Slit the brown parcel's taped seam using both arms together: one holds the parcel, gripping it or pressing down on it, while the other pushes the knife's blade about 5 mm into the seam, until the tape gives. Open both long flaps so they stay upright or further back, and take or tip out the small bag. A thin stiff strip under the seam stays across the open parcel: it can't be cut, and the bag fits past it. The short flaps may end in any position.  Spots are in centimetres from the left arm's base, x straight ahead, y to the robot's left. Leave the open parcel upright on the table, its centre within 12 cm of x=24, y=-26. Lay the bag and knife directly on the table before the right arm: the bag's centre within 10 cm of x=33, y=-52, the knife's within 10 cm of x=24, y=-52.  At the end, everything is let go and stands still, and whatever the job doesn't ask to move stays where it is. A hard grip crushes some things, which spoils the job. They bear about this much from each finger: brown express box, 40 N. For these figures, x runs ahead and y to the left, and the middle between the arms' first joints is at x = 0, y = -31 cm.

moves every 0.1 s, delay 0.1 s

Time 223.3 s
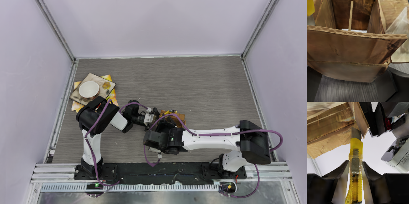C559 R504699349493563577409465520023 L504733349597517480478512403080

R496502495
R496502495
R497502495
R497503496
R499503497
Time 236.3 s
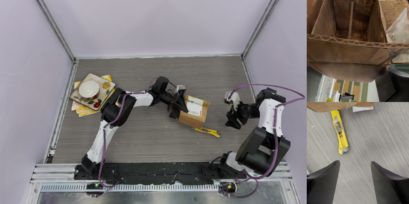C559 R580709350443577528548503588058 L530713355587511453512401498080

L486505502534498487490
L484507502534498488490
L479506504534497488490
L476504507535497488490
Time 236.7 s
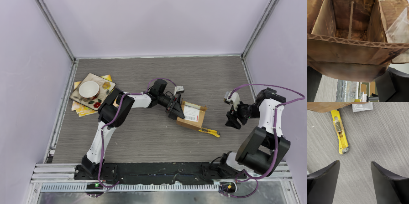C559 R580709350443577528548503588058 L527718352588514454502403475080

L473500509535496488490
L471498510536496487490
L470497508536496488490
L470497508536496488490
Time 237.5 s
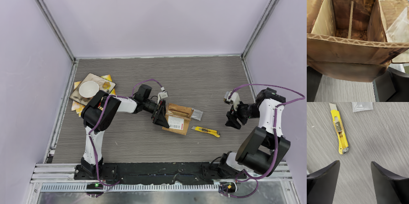C559 R580709350443577528548503588058 L510723349592518464486430430080

L473501510538496489490
L475501511538496489490
L478501513538496489490
L480501513538496490490
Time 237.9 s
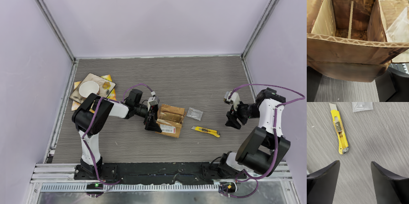C559 R580709350443577528548503588058 L501726348594518472482457412080

L483501514538496490490
L486500515538496491490
L490499516537496492490
L492499517535496492490
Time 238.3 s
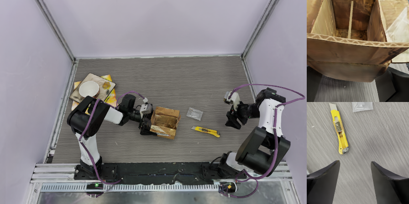C559 R580709350443577528548503588058 L496730348596518477480484403080

L494500517528496494490
L496500518522495495490
L497500517516495497490
L497504515511495498490
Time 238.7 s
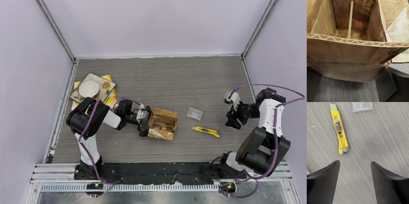C559 R580709350443577528548503588058 L495730349597516481480505402080

L497508513507496500490
L497510513505496500490
L496508512504496501490
L497504512504496500490
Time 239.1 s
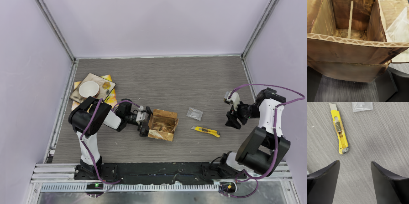C559 R580709350443577528548503588058 L496732350597516482480508402080

L497502512504496500490
L497501511503496501490
L496502511502496501490
L496502510502496501490
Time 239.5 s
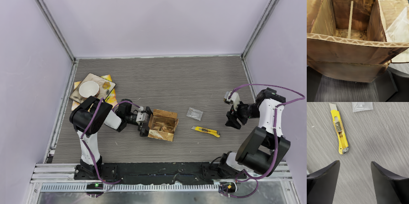C559 R580709350443577528548503588058 L496732350597516482481510402080

L496502509501496501490
L498502506501497501490
L499501503
hold
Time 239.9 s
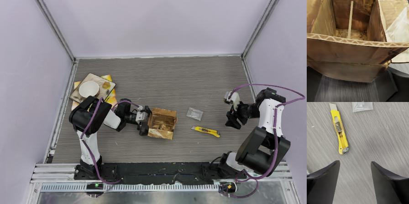C559 R580709350443577528548503588058 L495733353597517486484511402080

hold
L500500500500500500514
L500500500500500500508
L500500500500500500507
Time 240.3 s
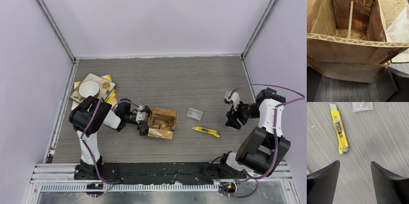C559 R580709350443577528548503588058 L495733353598517486484512402086

hold
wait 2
L494500500
L487500499
L482500499
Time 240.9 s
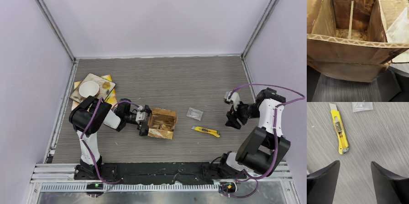C559 R580709350443577528548503588058 L494733354598517488485513402086

L479499496
L481496493498504499500
L482494491498505499500
L482494490497505498500
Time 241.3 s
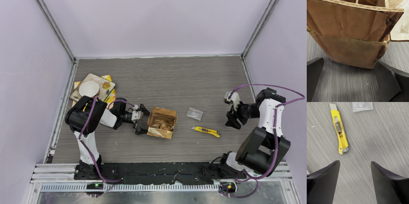C559 R580709350443577528548503588058 L487734356598519491488513402086

L483492491497505498500
L485481495498505497500
L487470497499505497500
L488459498499505496500
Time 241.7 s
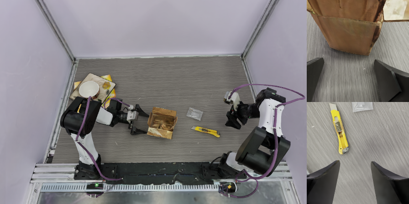C559 R580709350443577528548503588058 L481733357597521491488513402086

L487455496497505496500
L491467491495505497500
L496480486493505497500
L500490482492505497500
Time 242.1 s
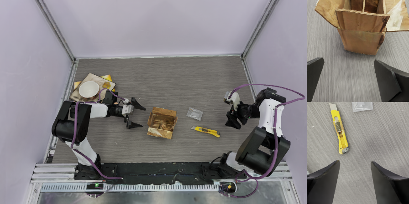C559 R580709350443577528548503588058 L478724360597521490487517402086

L502492484493504496500
L503489489495503495500
L503488492496503495500
L503489494497503496500
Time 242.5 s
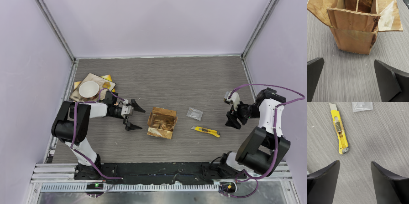C559 R580709350443577528548503588058 L477724357597520488485512402086

L502491496498502497500
L502493499
L501496499
hold
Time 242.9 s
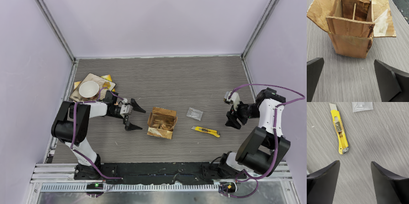C559 R580709350443577528548503588058 L478721356597517486484511402086

hold
L500502500
L500502500
L500502500
L500502500
L500502500
L500502500
L500502500
hold
L500502500
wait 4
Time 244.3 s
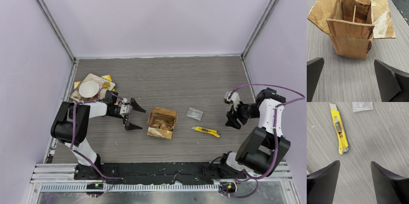C559 R580709350443577528548503588058 L478721356598517486484512402086

hold
hold
L500502500
L500502500
L500502500
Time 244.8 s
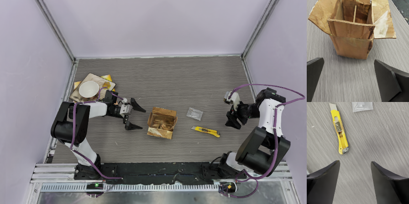C559 R580709350443577528548503588058 L478721356598517486484512402086

L499502500
L499502499
L499502499
L500502499
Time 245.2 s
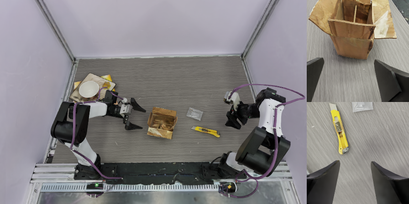C559 R580709350443577528548503588058 L478721356598517486484512402086

L500502499
